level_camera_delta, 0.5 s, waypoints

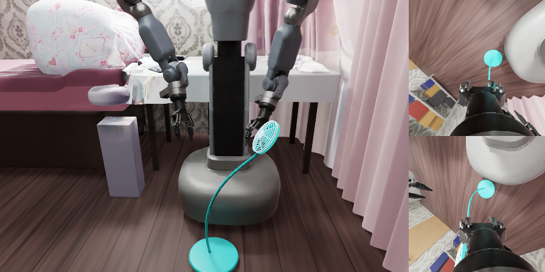R 191 537 1087, -36 78 -51, 85 50 17, 71. L -90 499 1091, 16 84 -52, 64 32 70, 69. Camera 353, -1 40 91, 100 3 0

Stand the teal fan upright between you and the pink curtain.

R421517431488496509499 L497500500500500500501
